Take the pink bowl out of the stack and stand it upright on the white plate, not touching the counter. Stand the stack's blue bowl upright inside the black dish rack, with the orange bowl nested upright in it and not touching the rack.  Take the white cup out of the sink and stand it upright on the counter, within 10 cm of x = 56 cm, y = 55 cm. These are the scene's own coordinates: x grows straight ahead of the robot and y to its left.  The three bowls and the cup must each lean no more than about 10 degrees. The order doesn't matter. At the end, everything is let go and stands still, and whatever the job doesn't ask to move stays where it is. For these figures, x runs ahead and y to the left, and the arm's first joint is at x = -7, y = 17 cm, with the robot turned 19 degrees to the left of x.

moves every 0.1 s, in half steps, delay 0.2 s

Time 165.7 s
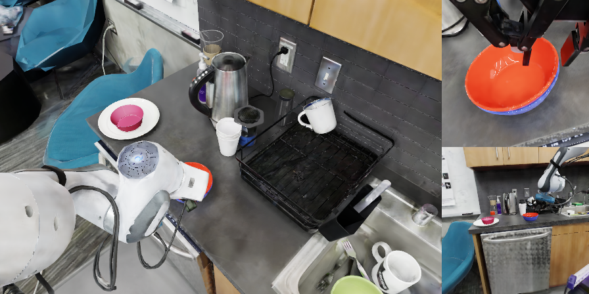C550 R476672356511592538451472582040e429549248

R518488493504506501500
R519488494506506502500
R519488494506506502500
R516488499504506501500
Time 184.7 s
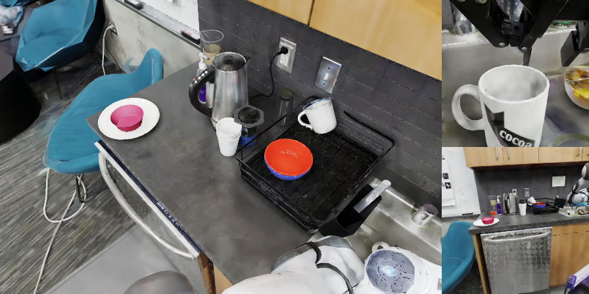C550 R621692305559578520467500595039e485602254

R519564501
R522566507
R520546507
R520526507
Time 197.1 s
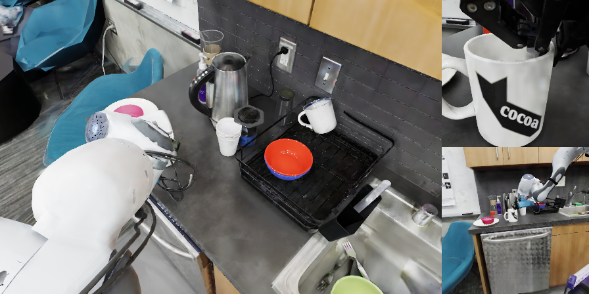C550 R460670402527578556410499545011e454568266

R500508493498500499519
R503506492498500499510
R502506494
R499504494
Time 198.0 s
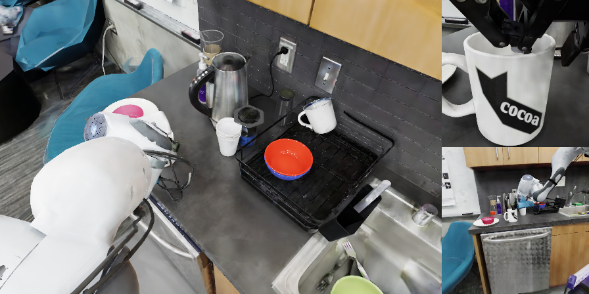C550 R460672402528578556411500545040e453569267

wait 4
R496472489
R491444481
R480410456500500500540
R471386431498500499540
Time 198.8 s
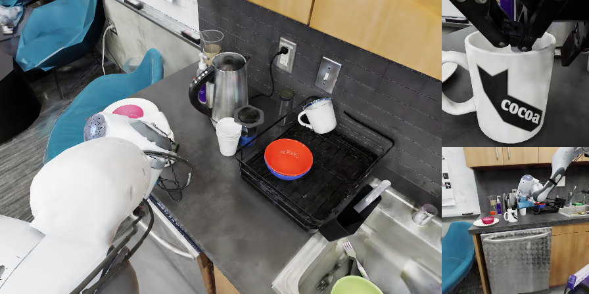C550 R460670402528578556411499545040e451566265

R466386415498498499540
R466396405498498496536
R480434423496498495527
R492466444496498495517
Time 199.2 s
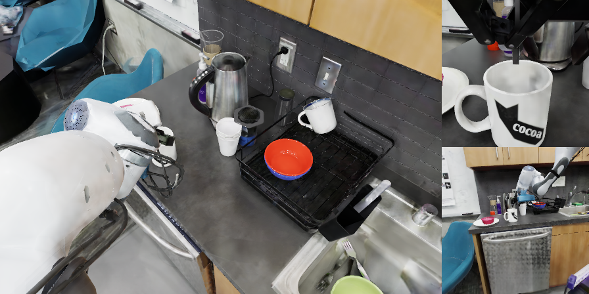C550 R454655395527578557411497546070e445558257

R499486464497496498508
R501496481
R502496491
R501494496
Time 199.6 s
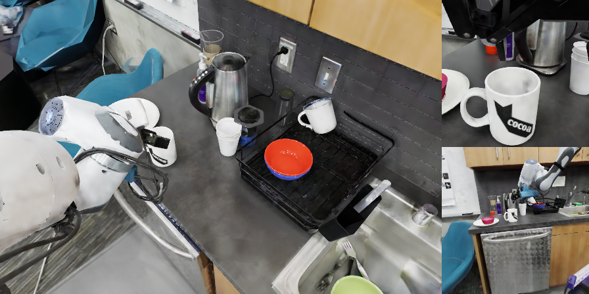C550 R453651389530578555412501547088e437552251

R498492499
R498494499
R497496500
hold
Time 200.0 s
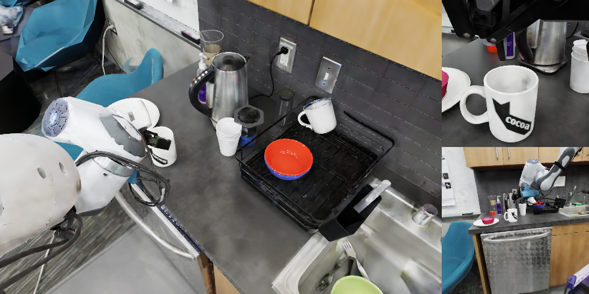C550 R454651388527578556411500545088e437552251

hold
hold
hold
hold
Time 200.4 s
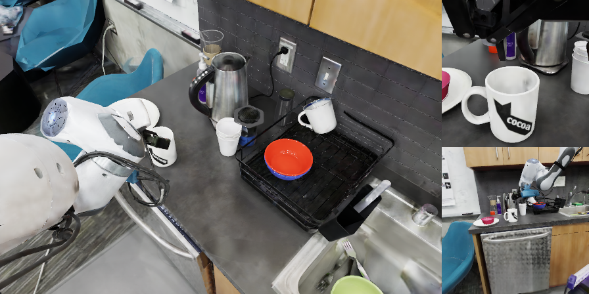C550 R453650388527578556410500544088e437552250

hold
hold
hold
hold
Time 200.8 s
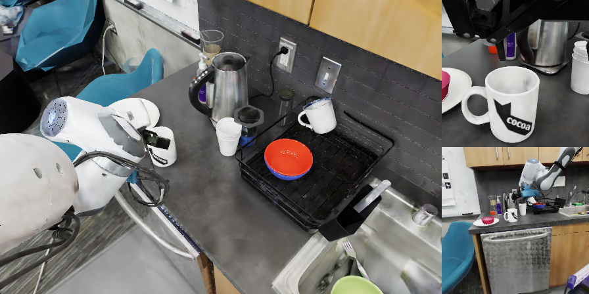C550 R453650388527578556410500544088e437551250

hold
hold
hold
hold
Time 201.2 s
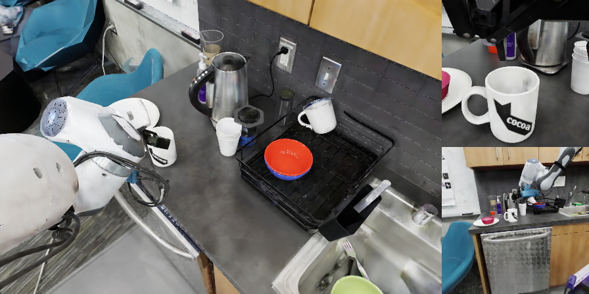C550 R453650388527578556410500544088e437551250

hold
hold
hold
hold
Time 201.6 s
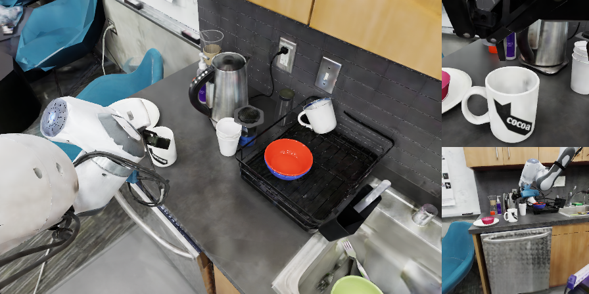C550 R453650388527578556410500544088e437551250

done
